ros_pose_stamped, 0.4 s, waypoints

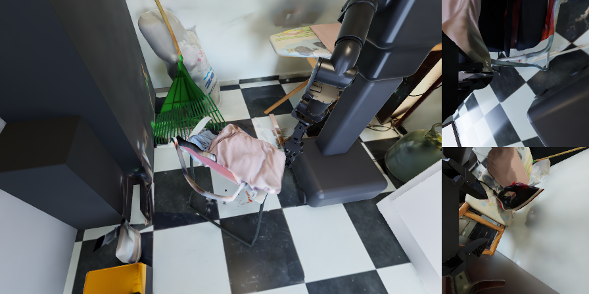R 265 -549 193, 72 38 -58, 49 -87 3, 94. L -225 423 -337, -31 22 -92, -66 -75 4, 3. Camera -780 856 651, 59 -8 -81, -16 -99 -1
right_pose: {position: {x: 0.2645, y: -0.5489, z: 0.1927}, orientation: {x: -0.859, y: -0.232, z: -0.445, w: 0.102}}
right_gripper: {position: 0.0944}
left_pose: {position: {x: -0.2249, y: 0.4233, z: -0.3373}, orientation: {x: -0.916, y: 0.351, z: 0.189, w: 0.048}}
left_gripper: {position: 0.0027}

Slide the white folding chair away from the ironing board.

left_pose: {position: {x: -0.1766, y: 0.4303, z: -0.3493}, orientation: {x: -0.921, y: 0.304, z: 0.234, w: 0.068}}
left_gripper: {position: 0.0444}
